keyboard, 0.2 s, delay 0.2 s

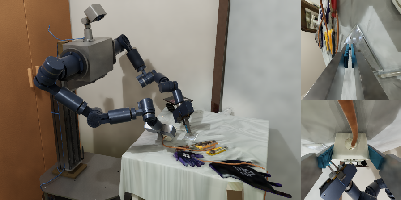R 93 838 1705, 32 65 69, -91 0 42, 61. L 226 832 1747, 24 70 -67, -41 70 59, 5. Camera 871, 0 34 94, 100 0 0

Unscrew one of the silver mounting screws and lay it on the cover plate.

R> x8 L> d2 f3 i1 e5 l2 x5
